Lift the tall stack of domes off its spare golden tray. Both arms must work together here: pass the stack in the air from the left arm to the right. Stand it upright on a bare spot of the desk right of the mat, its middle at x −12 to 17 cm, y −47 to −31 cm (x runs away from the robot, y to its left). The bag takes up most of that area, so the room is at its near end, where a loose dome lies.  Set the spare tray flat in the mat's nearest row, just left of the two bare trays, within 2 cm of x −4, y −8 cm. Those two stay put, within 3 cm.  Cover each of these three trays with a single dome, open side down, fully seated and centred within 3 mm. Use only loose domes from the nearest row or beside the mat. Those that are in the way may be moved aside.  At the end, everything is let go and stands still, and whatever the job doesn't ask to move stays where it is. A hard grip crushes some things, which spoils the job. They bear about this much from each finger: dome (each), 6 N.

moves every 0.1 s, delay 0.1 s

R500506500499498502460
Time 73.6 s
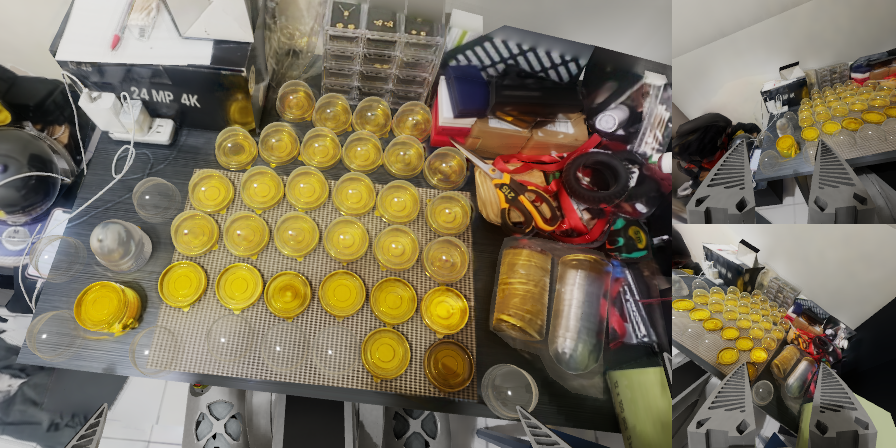C568 R558603252497564577588466532119e615569138 L425615249497539592595530491119e387556099

R499512500498496503460
R502508501499498502471e495503486
R502508501499498503495e495499483
R499515498498497504500
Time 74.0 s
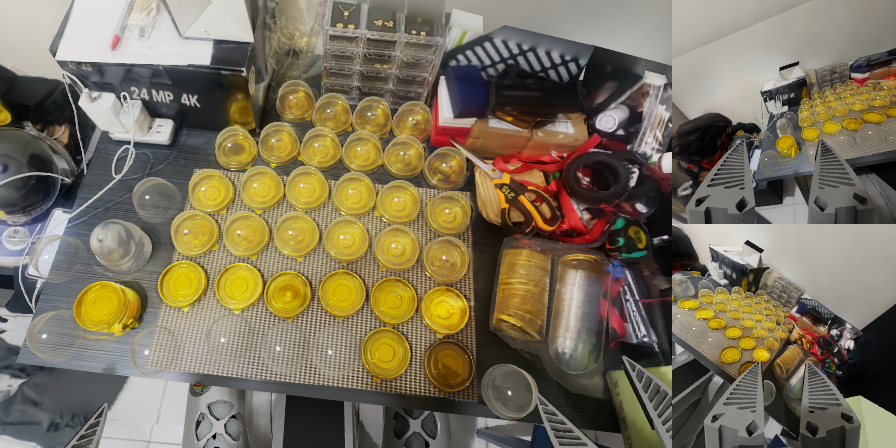C568 R557607253490565575587470538070e612572132 L425615249497539592595530491119e387556099

R501517498497497504500
R501516498497496504500e493497479
R502515500498496505500e496490477
R499516497497497505500
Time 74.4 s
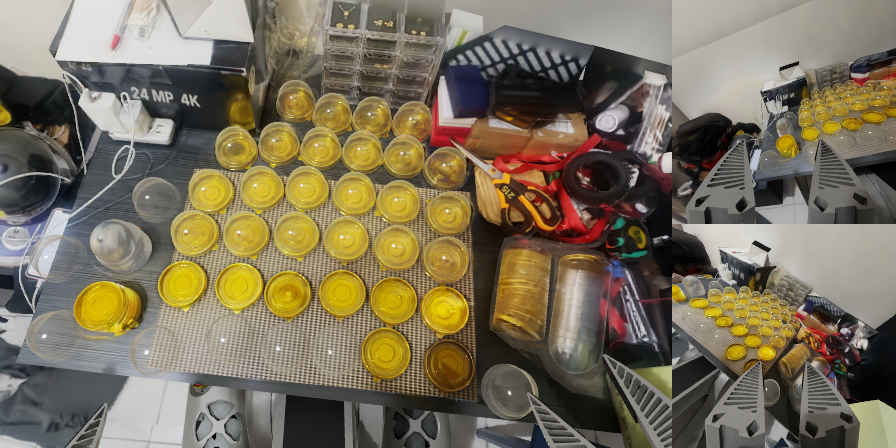C568 R557612253483566573587475543070e609573126 L425615249497539592595530491119e387556099

R499517497497497504500
R500516499497496504500
R500516499497496505500e500488489
R500516499498496504500e501488491
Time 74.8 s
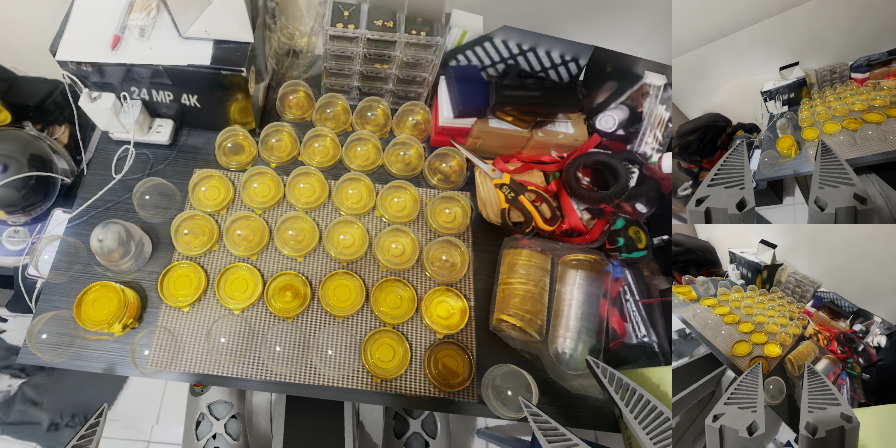C568 R557617253475567570585481548070e608570121 L425615249497539592595530491119e387556099

R498518497497495504500
R499517498497495504500
R500511500498497503500
R499510499498498503500
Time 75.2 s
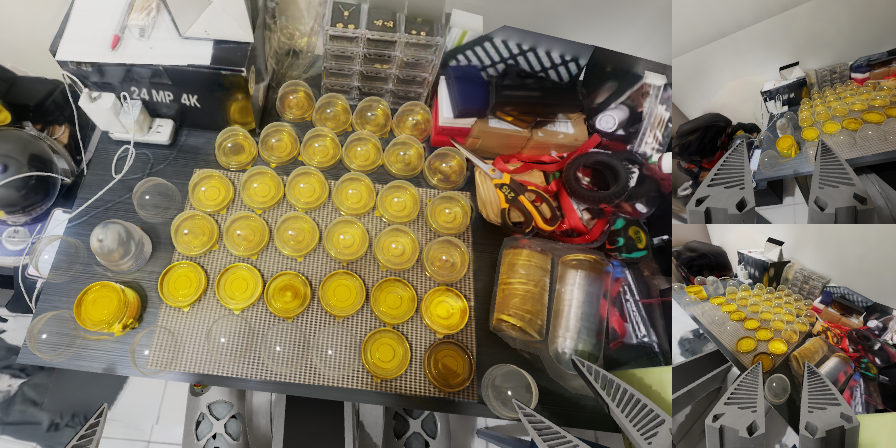C568 R557623253468568566583487554070e608567119 L425615249497539592595530491119e387556099

R499511499498497503500
R500511500499497503500
R499510500499497502500
R499509499499497502500
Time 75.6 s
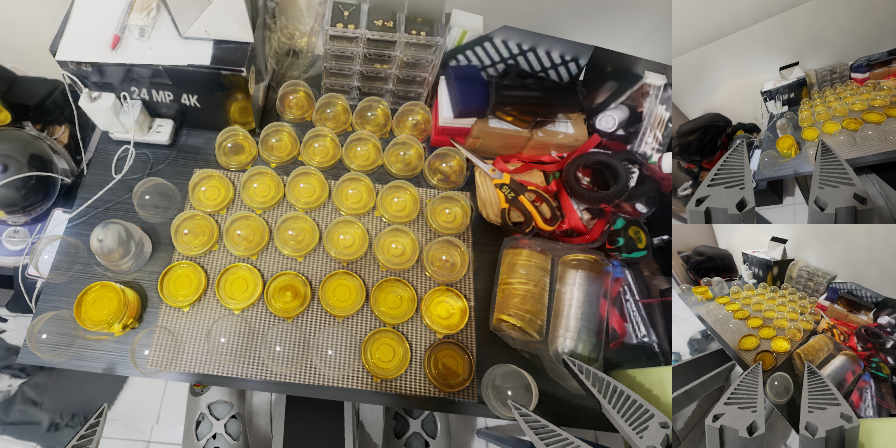C568 R557628253462568563581492558070e609567119 L425615249497539592595530491119e387556099

R499508500499498502500e499505502
R500508500498498502500e499506503
R501505502
R501505501500498501500
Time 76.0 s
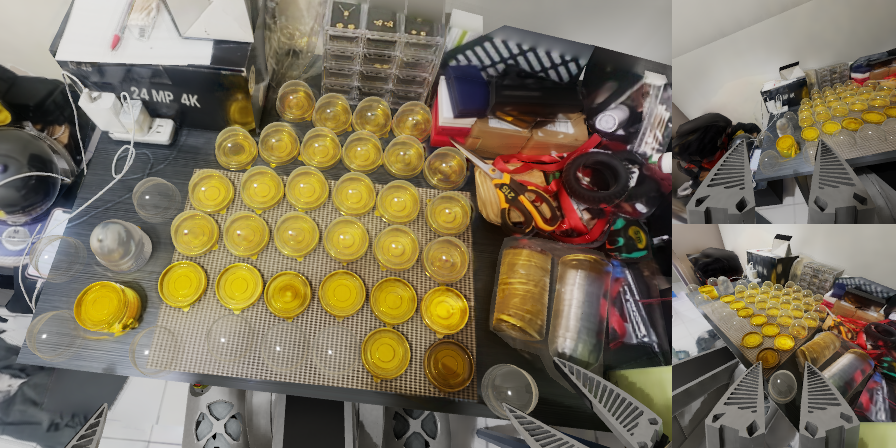C568 R557630253459568561580495560070e609568120 L425615249497539592595530491119e387556099

R499504501
R500504501499499501500
R499504500499499502500
R498503500
